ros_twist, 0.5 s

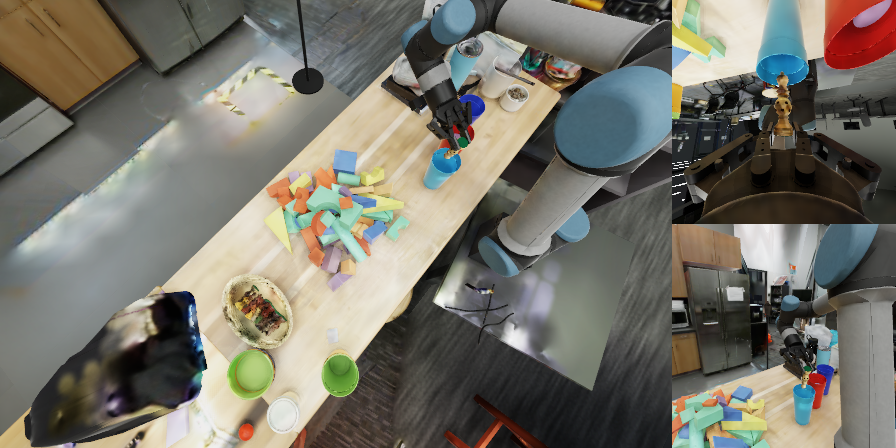R 322 -72 246, -78 45 -44, -50 -87 0, 28. Camera 407 477 917, 14 -26 -95, -88 -47 0

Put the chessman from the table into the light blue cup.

twist: {linear: {x: -0.001, y: -0.001, z: -0.054}, angular: {x: 0.00, y: 0.00, z: 0.00}}
gripper: {position: 0.000}
